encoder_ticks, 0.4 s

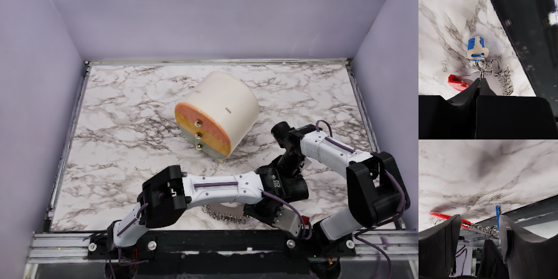R joints 22 88 50 -58 -15 71, 164 -153 56, -19 21 -96, -76 -65 1, 47. L joints -80 123 103 -66 4 39, 88 -91 72, -4 -9 -100, -88 48 0, 2. Camera -164 38 965, 49 0 -87, -1 -100 0
2298,3048,2619,1393,1878,2853,47,1142,3443,3219,1299,2093,2491,2

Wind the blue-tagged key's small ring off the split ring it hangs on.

2298,3048,2619,1394,1878,2853,46,1115,3339,3046,1442,2031,2451,0
